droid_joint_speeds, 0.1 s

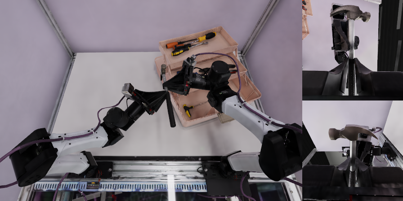R joints 20 78 49 29 -59 91, 257 -32 327, 17 99 1, -1 1 -100, 12. L joints -54 73 27 60 -8 -102, 218 -19 323, 66 -70 26, -2 33 94, 16. Camera -126 11 858, 51 2 -86, 1 -100 -2

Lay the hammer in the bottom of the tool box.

[0.00, 0.00, 0.01, -0.04, 0.00, -0.03, 1.00, 0.00, 0.00, 0.00, 0.00, 0.00, 0.00, 1.00]
